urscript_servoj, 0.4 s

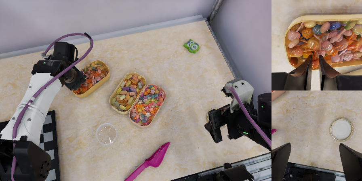R joints 0 47 57 -61 -6 -8, 203 -292 199, 62 11 -78, 18 -98 0, 86. L joints -18 134 121 -55 -9 -47, 501 147 62, 38 4 -92, 48 -86 16, 11. Camera 152 0 740, 36 -10 -93, -24 -97 1
servoj([0.0025, 0.8239, 0.9970, -1.0598, -0.1000, -0.1377]) # right
rq_move(0) # right
servoj([-0.3097, 2.3452, 2.1081, -0.9620, -0.1577, -0.8284]) # left
rq_move(222) # left

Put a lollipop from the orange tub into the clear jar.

servoj([-0.3086, 2.3311, 2.0984, -0.9546, -0.1539, -0.8250]) # left
rq_move(223) # left
